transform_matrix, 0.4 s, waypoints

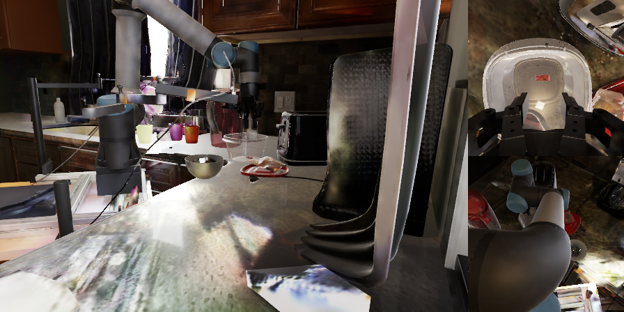R 480 21 136, 2 -6 -100, 40 -91 6, 38. Camera 85 -1141 294, 27 94 -22, 96 -27 1
matrix: 0.915 0.403 0.018 0.480 0.403 -0.913 -0.062 0.021 -0.008 0.064 -0.998 0.136; gripper: 0.038

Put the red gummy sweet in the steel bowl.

matrix: 0.911 0.413 0.021 0.480 0.413 -0.908 -0.063 0.018 -0.007 0.066 -0.998 0.025
